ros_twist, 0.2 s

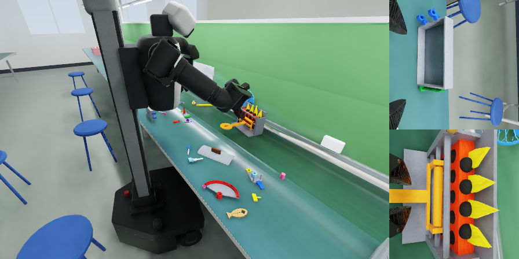R 519 29 84, 49 7 -87, 14 -99 0, 31. L -20 421 56, -80 -24 -54, -27 96 -3, 92. Camera -78 -940 647, 23 83 -51, 96 -27 0

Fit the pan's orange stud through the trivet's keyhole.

right_twist: {linear: {x: 0.000, y: 0.000, z: 0.000}, angular: {x: 0.00, y: 0.00, z: 0.00}}
right_gripper: {position: 0.032}
left_twist: {linear: {x: -0.125, y: 0.100, z: -0.013}, angular: {x: 0.01, y: 0.18, z: -0.08}}
left_gripper: {position: 0.092}
